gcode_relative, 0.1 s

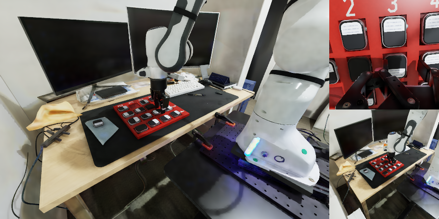R 410 106 36, -2 -2 -100, -98 22 1, 56. Camera -3 475 368, 61 -60 -52, -70 -72 1

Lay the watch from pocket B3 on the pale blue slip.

G91 G1 X-0.1 Y0.2 Z-0.9 A0.1 B0.0 C0.5 S56.5
